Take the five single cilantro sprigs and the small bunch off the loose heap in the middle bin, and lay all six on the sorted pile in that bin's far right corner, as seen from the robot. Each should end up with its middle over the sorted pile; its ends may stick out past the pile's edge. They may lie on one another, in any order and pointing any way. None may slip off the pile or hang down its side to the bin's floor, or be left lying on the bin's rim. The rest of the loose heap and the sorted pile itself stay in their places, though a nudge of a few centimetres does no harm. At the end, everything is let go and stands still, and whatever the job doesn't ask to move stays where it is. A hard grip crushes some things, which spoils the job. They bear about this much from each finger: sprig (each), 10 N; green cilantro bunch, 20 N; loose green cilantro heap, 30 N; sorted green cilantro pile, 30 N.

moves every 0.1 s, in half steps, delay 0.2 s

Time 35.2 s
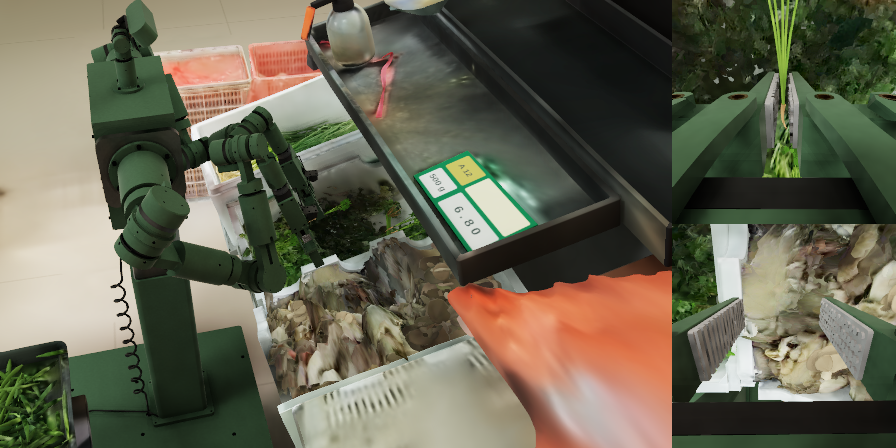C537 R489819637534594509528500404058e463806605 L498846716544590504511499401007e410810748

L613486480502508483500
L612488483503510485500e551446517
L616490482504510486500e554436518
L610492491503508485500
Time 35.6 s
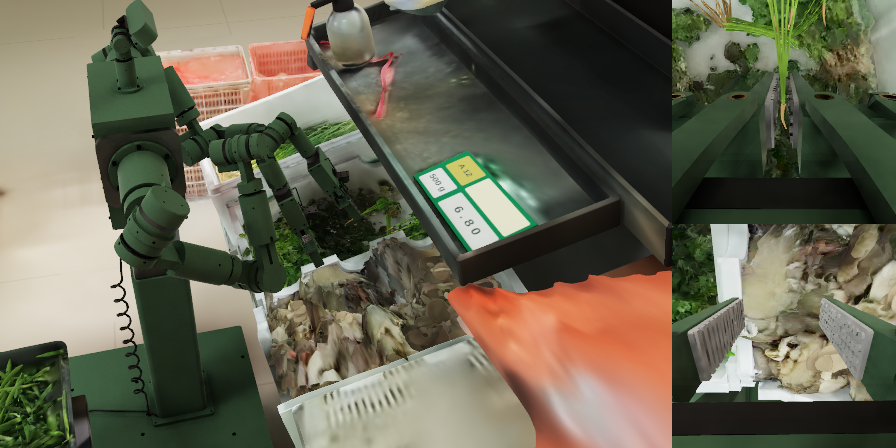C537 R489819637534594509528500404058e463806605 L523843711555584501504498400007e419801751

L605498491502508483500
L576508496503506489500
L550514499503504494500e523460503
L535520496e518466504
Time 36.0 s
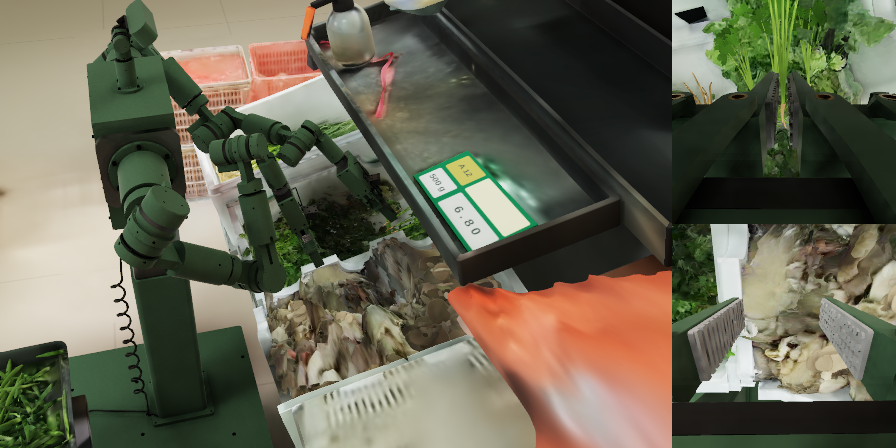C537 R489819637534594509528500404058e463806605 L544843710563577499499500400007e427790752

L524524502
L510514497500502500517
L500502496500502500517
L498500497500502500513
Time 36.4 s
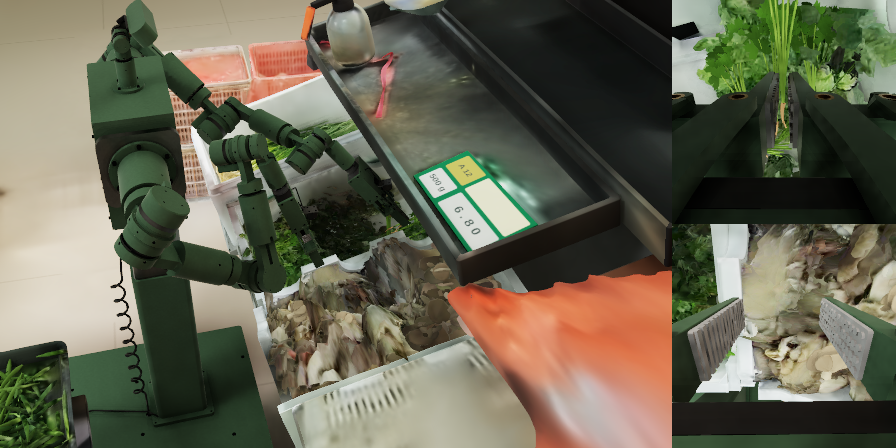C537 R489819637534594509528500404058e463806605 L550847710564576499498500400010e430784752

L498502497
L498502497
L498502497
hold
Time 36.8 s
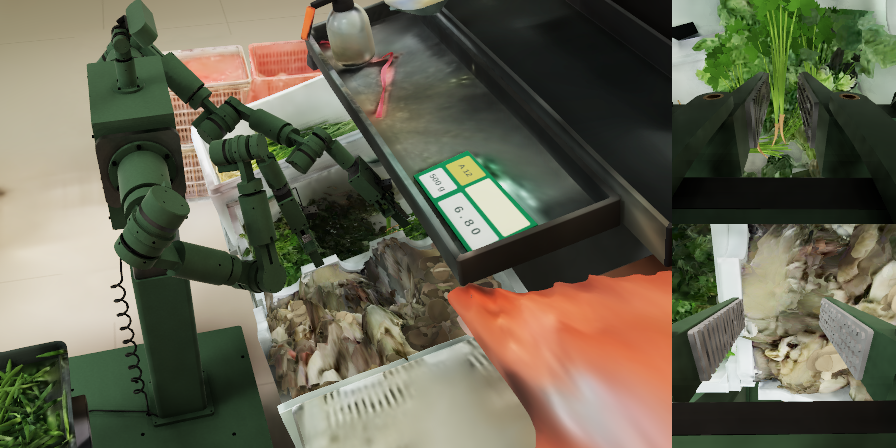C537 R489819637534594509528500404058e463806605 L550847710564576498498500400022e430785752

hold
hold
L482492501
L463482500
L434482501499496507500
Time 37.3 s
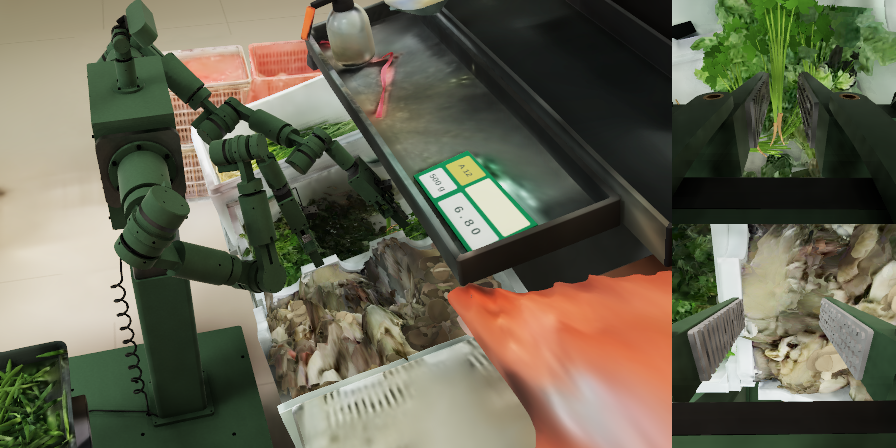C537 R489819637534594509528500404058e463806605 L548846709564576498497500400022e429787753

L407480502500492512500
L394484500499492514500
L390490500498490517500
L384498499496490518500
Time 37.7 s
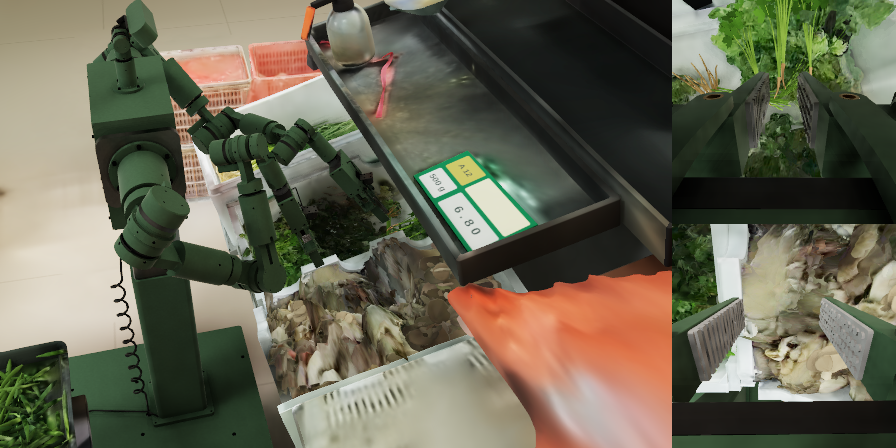C537 R489819637534594509528500404058e463806605 L529842710558581502502500400022e425796755

L384508499495492516500
L385516500497490515500
L385522500498490517500
L384524499498490517500
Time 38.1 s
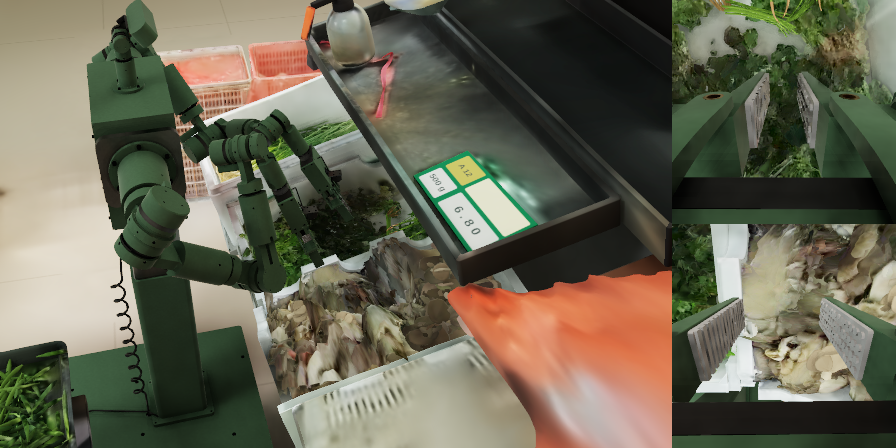C537 R489819637534594509528500404058e463806605 L504843711547588504510499401022e418804753

L386524498498490517500
L387530495496490518505
L387532491496490518505e444536470
L396534483498492517505e444530465
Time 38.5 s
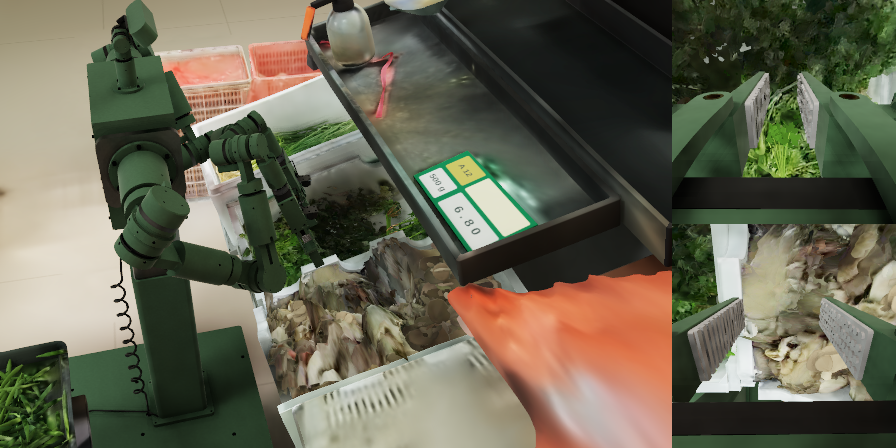C537 R489819637534594509528500404058e463806605 L476849711533594506519500402024e408812748

L402540477497492515500
L430530482499492510500
L449522487500494509500
L475510493
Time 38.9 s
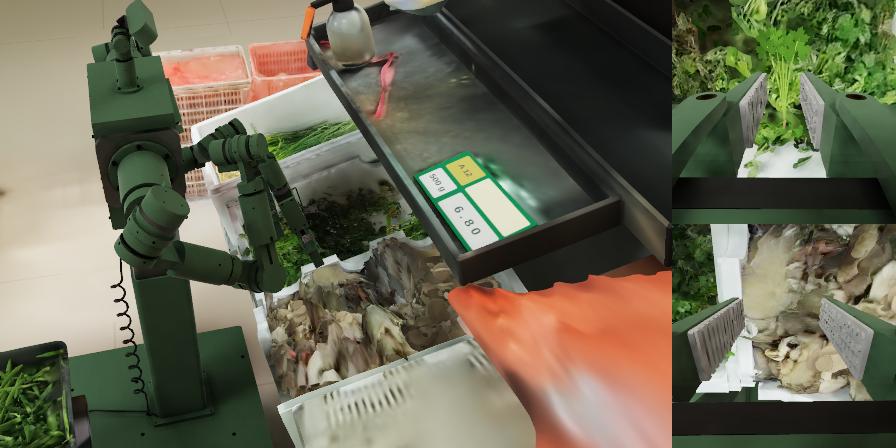C537 R489819637534594509528500404058e463806605 L459855707524597507524501403026e400817744

L495502498
hold
hold
L500516500
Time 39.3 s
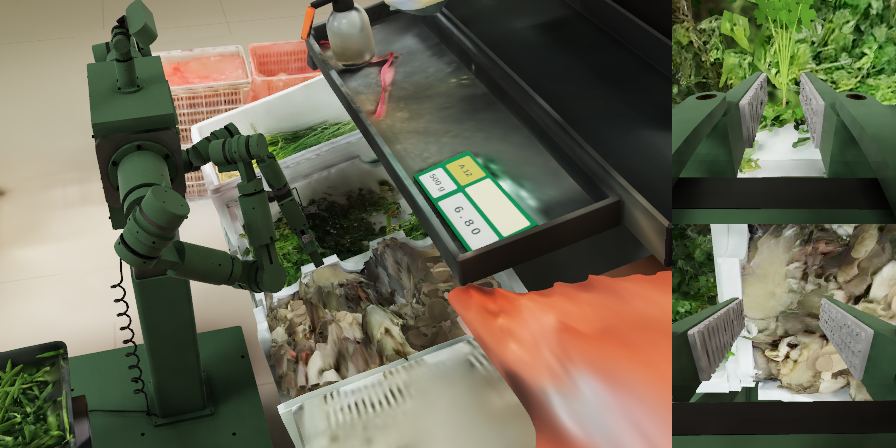C537 R489819637534594509528500404058e463806605 L456857706521597507525502403026e397818743

L500532500
L498538501
L498538501
L498534501498500501494e472514500
L498530501498500501494e471512493
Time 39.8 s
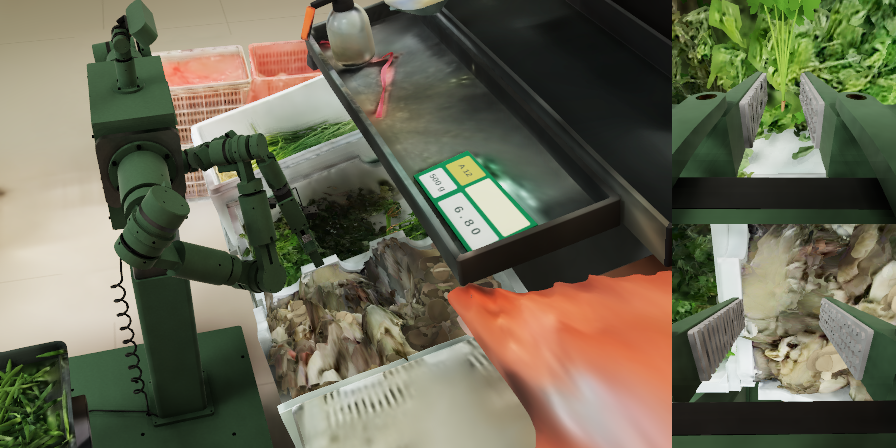C537 R489819637534594509528500404058e463806605 L456864706522597507525501403026e395820745

L498518501500498500488
L500504500500500500493
L500500500500500500491
L500500500500500500495e486500487
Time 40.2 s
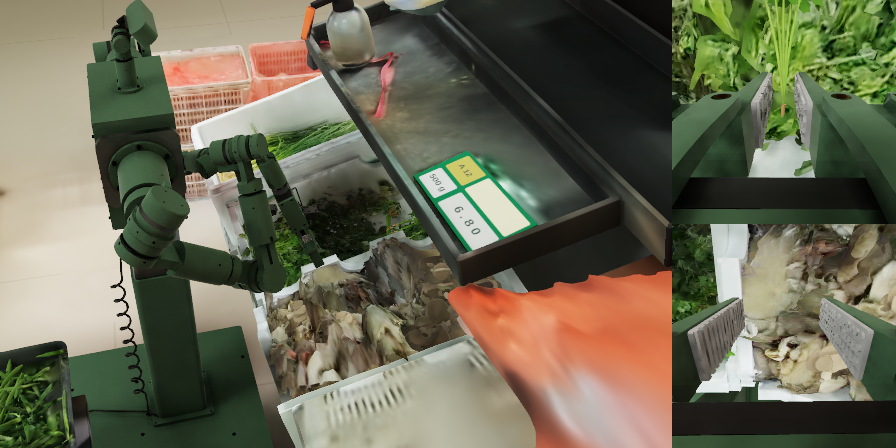C537 R489819637534594509528500404058e463806605 L456868706521597506525501403013e391822744

Le484500484
hold
L500478500
L501454502
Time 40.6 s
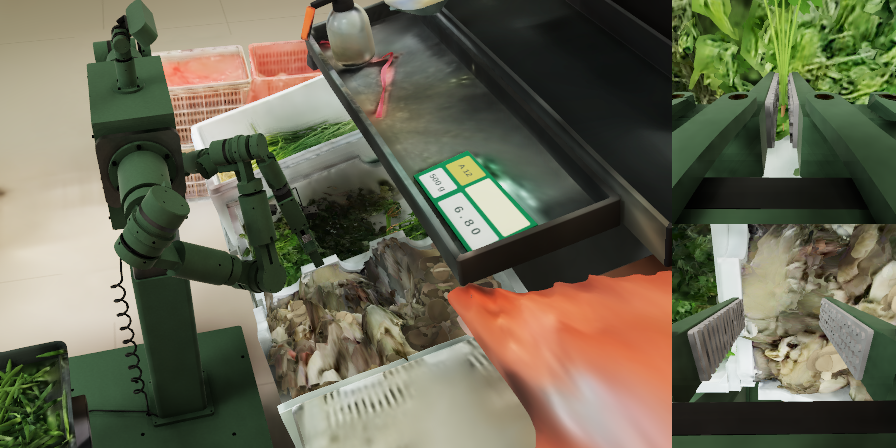C537 R489819637534594509528500404058e463806605 L456868706521598506525501403007e391821742

L502448499
L502448499
L502470499
L502494499
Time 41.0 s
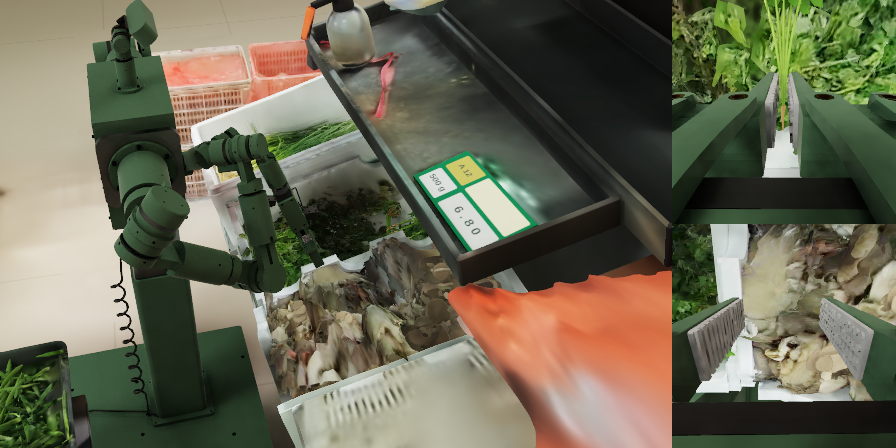C537 R489819637534594509528500404058e463806605 L456857707521597507526501403007e393819740

hold
hold
hold
hold
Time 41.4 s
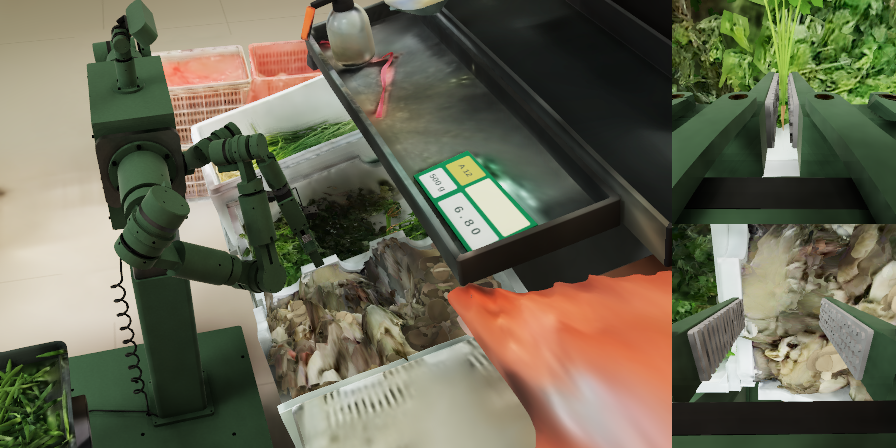C537 R489819637534594509528500404058e463806605 L456857706521597506525501403007e394818739

hold
hold
L519490505501502497500
L540480510501504493500
L572468514502504487500
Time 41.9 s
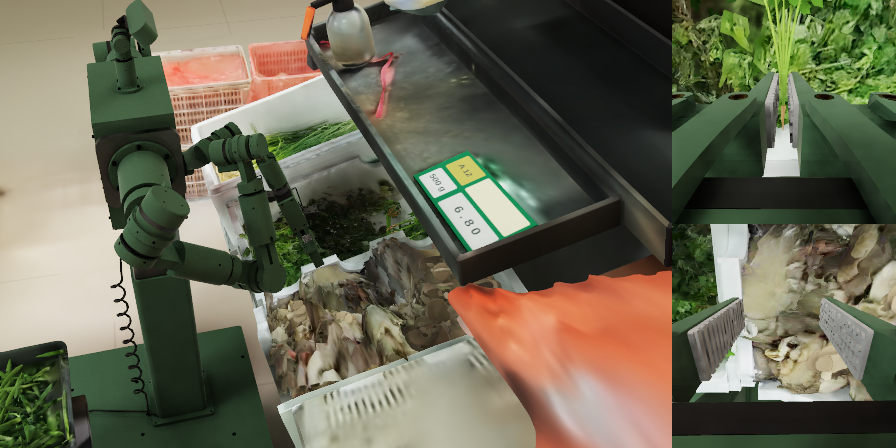C537 R489819637534594509528500404058e463806605 L458856707522597507525501403007e395817739

L597462521504506486500
L614466518503508485500
L621474514502508483500
L623482515502508483500e560466537
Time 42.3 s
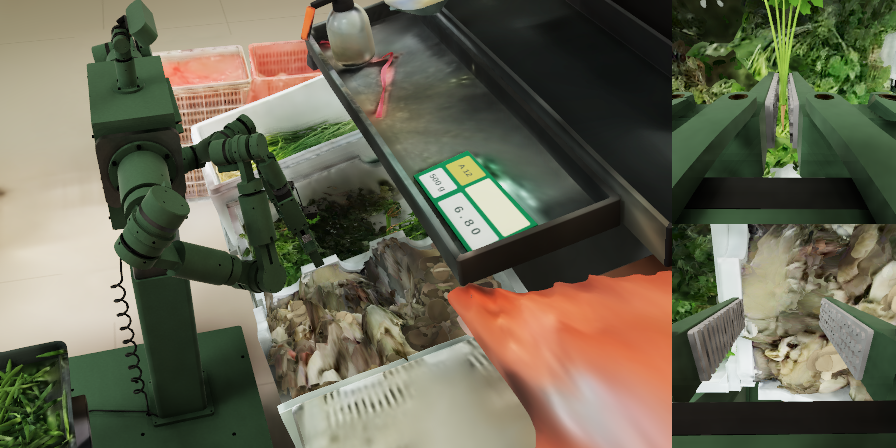C537 R489819637534594509528500404058e463806605 L478849710532594506520500402007e404812743

L624486512503508485500e559464540
L623484515505506484500
L624484512503508485500
L620486513503508485500
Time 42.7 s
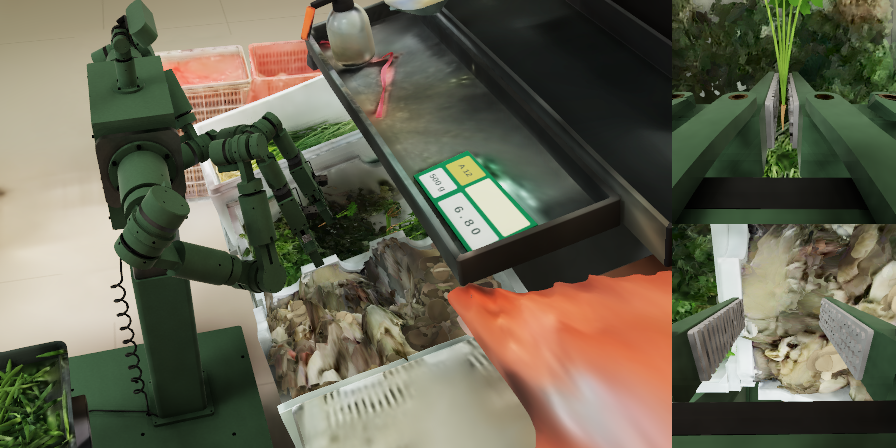C537 R489819637534594509528500404058e463806605 L505846712544589506514499401007e416805748

L622486513503506485500
L620492513503508485500e548440528
L616496510502508483500e544438526
L589504512502504487500
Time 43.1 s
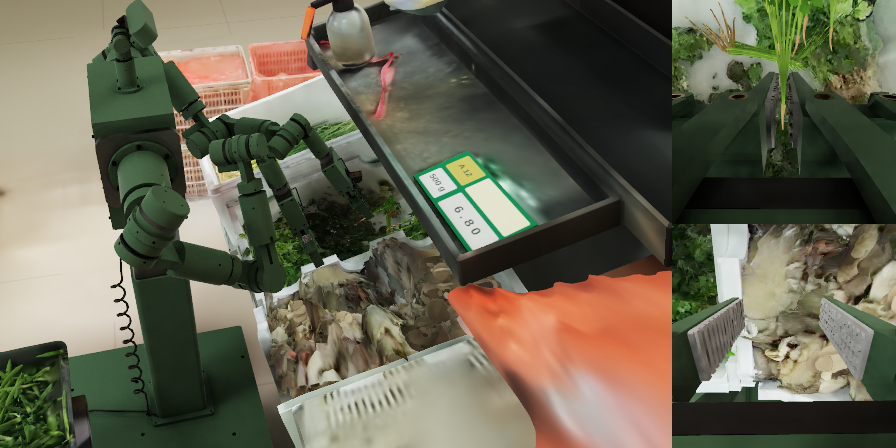C537 R489819637534594509528500404058e463806605 L531844714555584503507499400007e424794752

L561510507503504494500
L539520503
L527524503
L512512500500498500517
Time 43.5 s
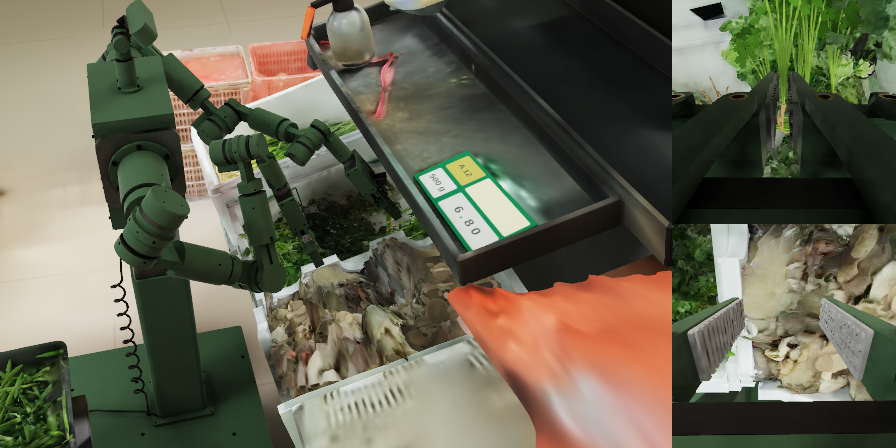C537 R489819637534594509528500404058e463806605 L547848715560580503504501400007e430785753

L500500500500498500517
L498500501500500500513e505500513
Le505500513
hold
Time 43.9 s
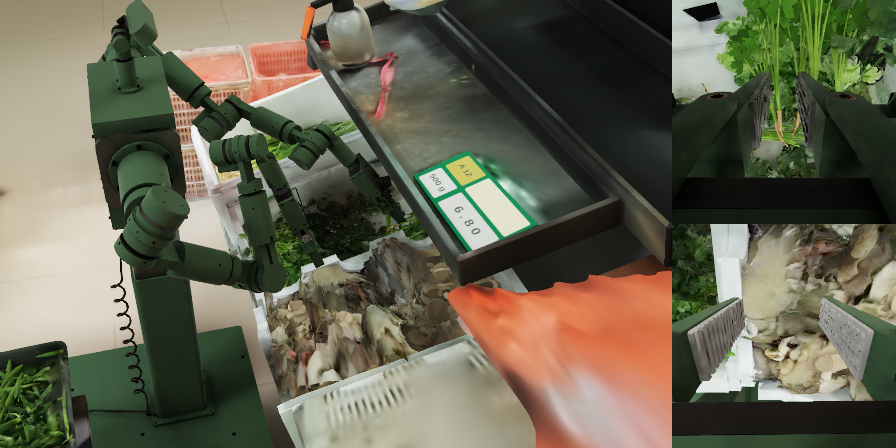C537 R489819637534594509528500404058e463806605 L547849715560580503504501400022e431783752

hold
hold
hold
hold
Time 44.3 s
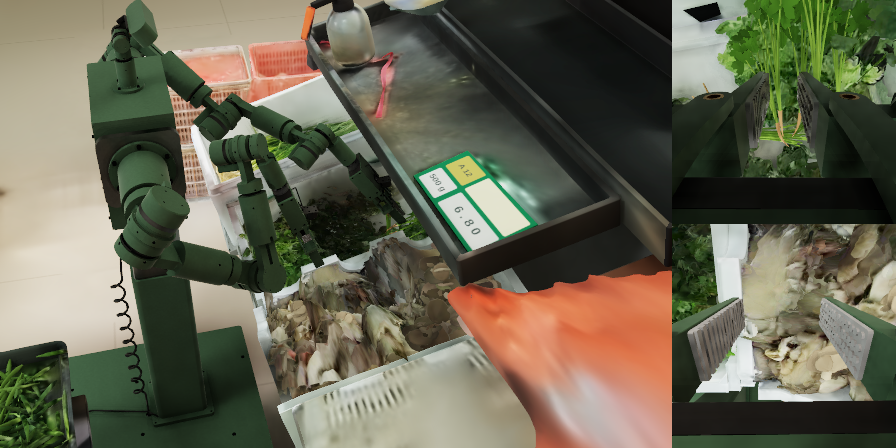C537 R489819637534594509528500404058e463806605 L548848716560580503504501400022e431782753

hold
hold
L480488497
L460478498
L427472497498504485511
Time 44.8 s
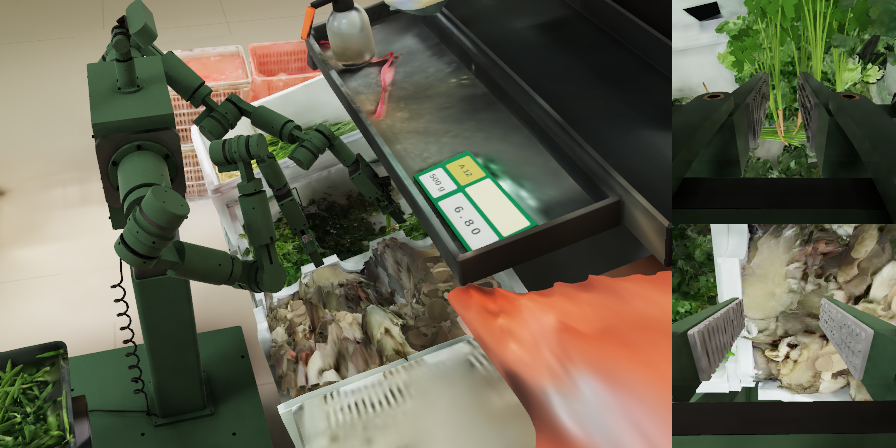C537 R489819637534594509528500404058e463806605 L546847715560580503504501400022e429788756

L401464496498508469511
L386470498500508468540
L389464499501508469537e388614522
L415472500499506478540e399588495
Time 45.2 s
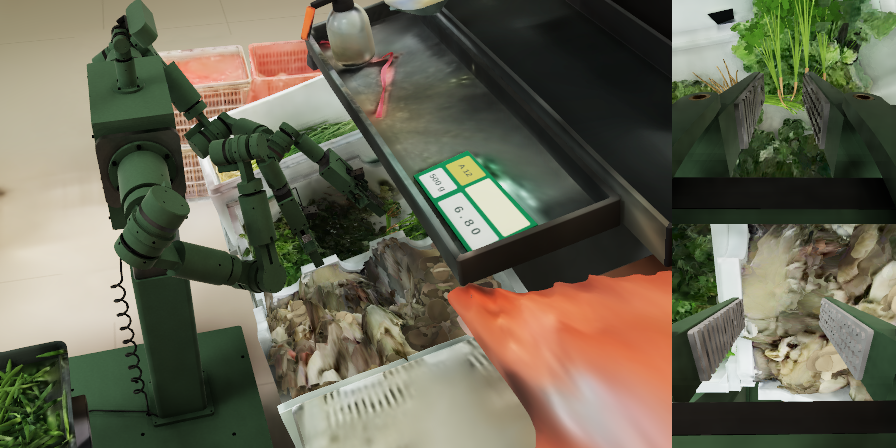C537 R489819637534594509528500404058e463806605 L527838715574567501500501400041e417807765

L437486499498502485526
L469494499501502493516
L493502499500502500507e485508494
Le491504492
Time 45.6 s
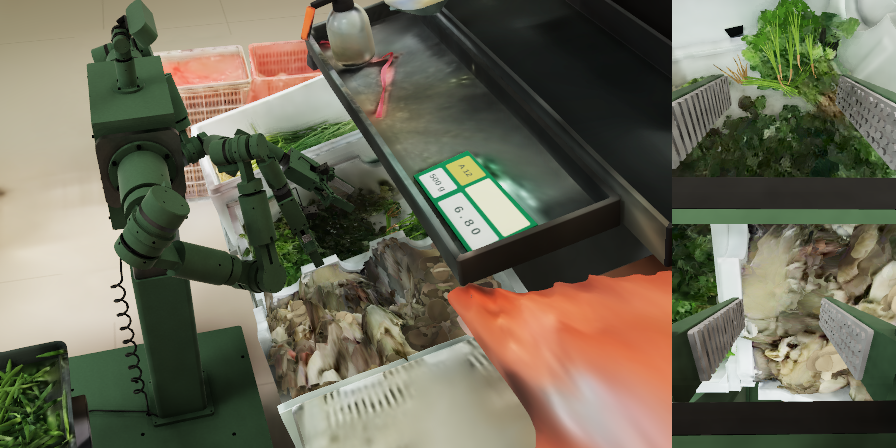C537 R489819637534594509528500404058e463806605 L514834715582557498497501400083e403821767

hold
hold
hold
hold
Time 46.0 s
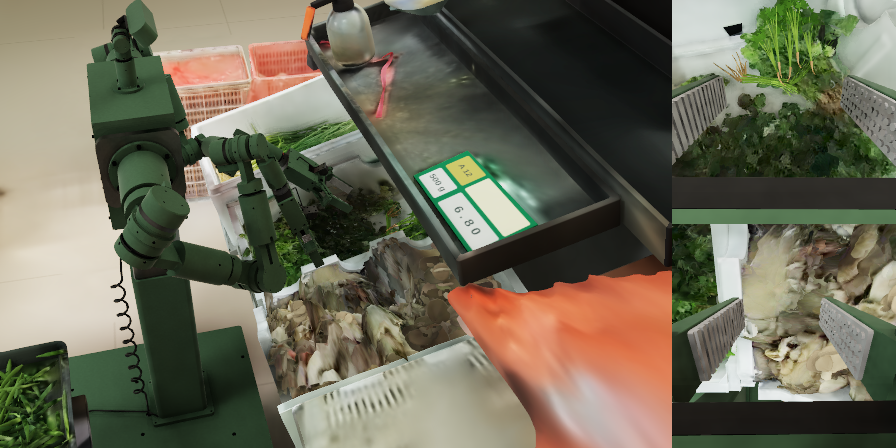C537 R489819637534594509528500404058e463806605 L514834715582557498497501400083e402822767

hold
hold
hold
hold
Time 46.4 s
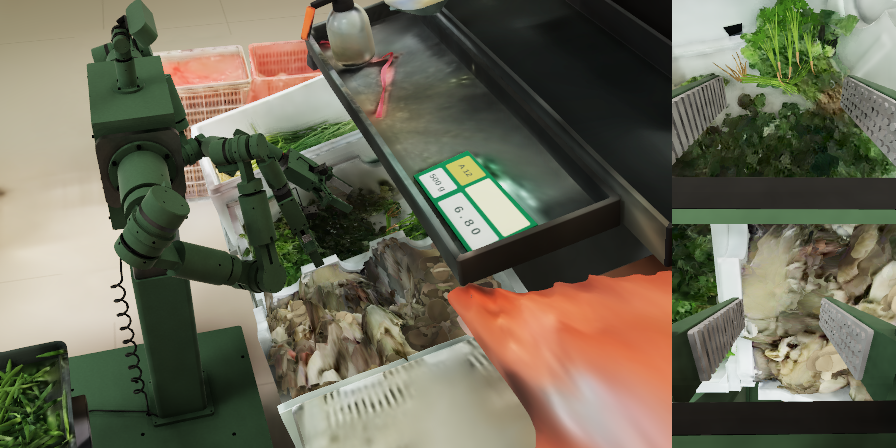C537 R489819637534594509528500404058e463806605 L514834715582558498497501400083e402822767

hold
hold
hold
hold
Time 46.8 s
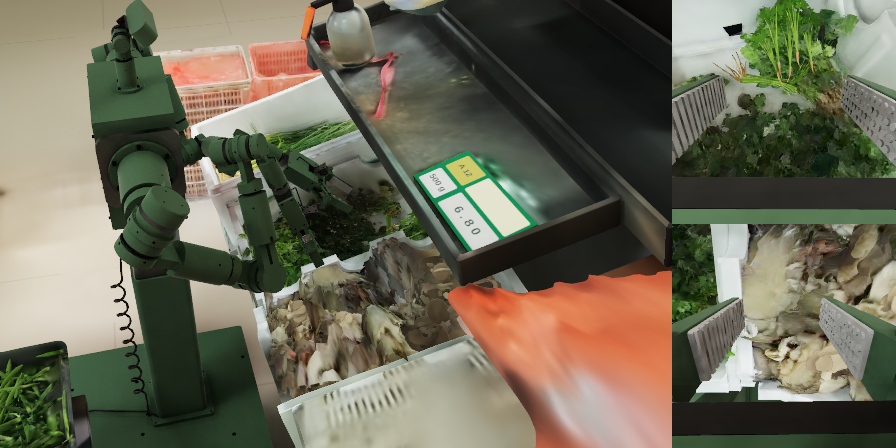C537 R489819637534594509528500404058e463806605 L514834715582558498497501400083e402822767

hold
hold
hold
hold
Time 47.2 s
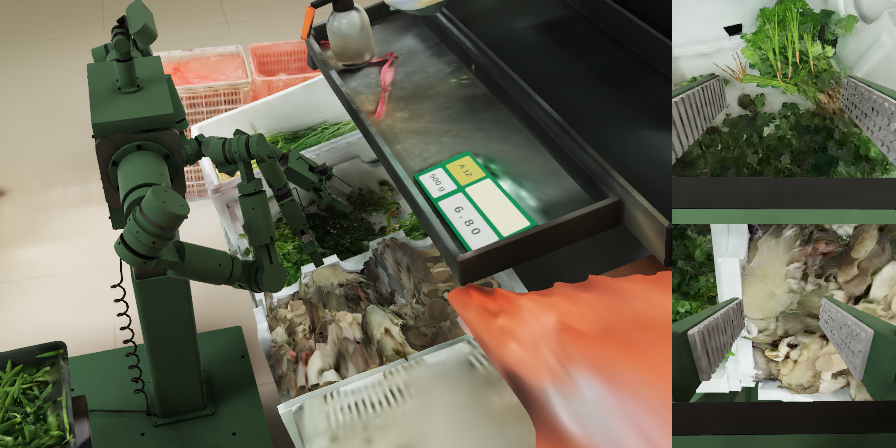C537 R489819637534594509528500404058e463806605 L514834715582558498497501400083e402822767

done
